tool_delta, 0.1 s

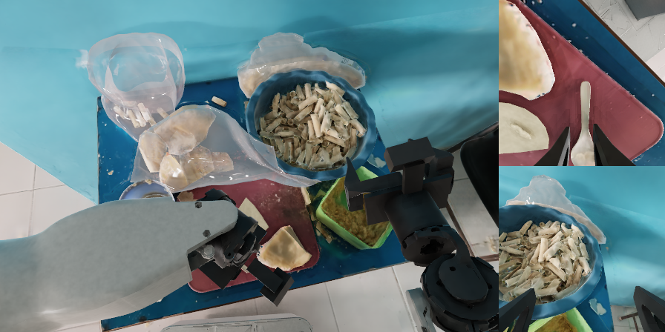R 209 401 189, -6 38 92, 94 -30 18, 89. L -16 537 63, 3 100 -1, -62 1 -79, 21. Camera 569, 3 92 39, 100 -3 0

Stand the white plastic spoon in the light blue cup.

R500500500500500500499 L501502506499500501501
